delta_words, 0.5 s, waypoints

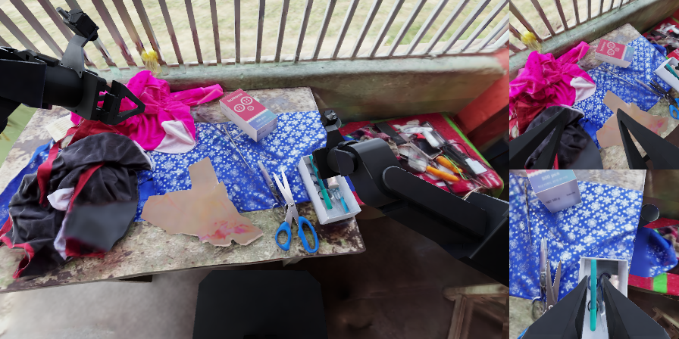R 167 449 287, -16 85 51, 95 0 31, 22. L -249 273 311, 31 76 57, 88 0 -48, 73. Base. Camera 718, 0 86 50, 100 0 0

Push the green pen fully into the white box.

R right 3 down 29 near 1 tipnear 2 open 1 L right 0 tipaway 0 open 1 B500500500
